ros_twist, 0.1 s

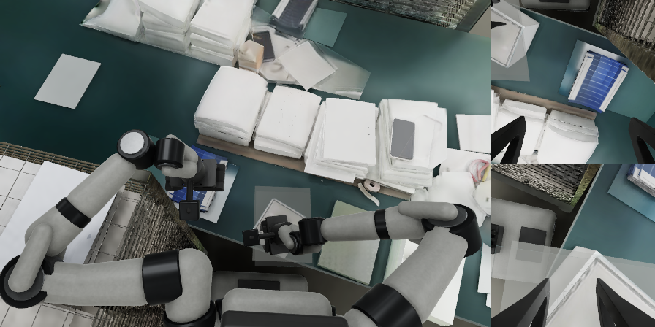R 225 13 173, 6 43 -90, 97 18 16, 39. L 304 184 389, 1 -4 -100, -3 100 -4, 89. Camera 25 52 1212, 38 2 -92, 5 -100 0

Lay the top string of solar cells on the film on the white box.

right_twist: {linear: {x: 0.146, y: 0.194, z: -0.023}, angular: {x: 0.33, y: -0.42, z: 0.69}}
right_gripper: {position: 0.040}
left_twist: {linear: {x: 0.000, y: 0.000, z: 0.000}, angular: {x: 0.00, y: 0.00, z: 0.00}}
left_gripper: {position: 0.089}
